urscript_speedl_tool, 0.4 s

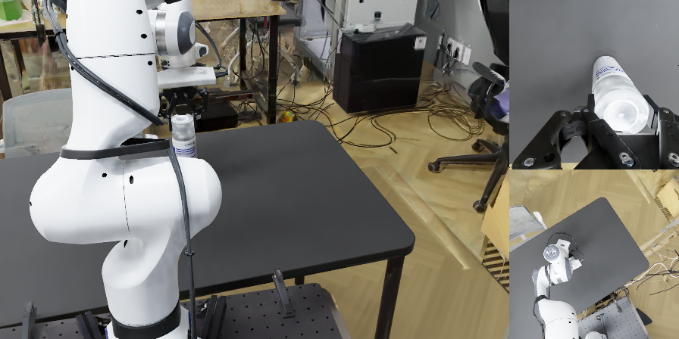R -181 641 1220, 1 100 -1, -98 1 -22, 57. Camera 836, 0 53 85, 100 0 0

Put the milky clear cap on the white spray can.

speedl(in_tool([0.002, 0.000, 0.000, 0.00, 0.00, 0.00]), a=5)
rq_move(202)
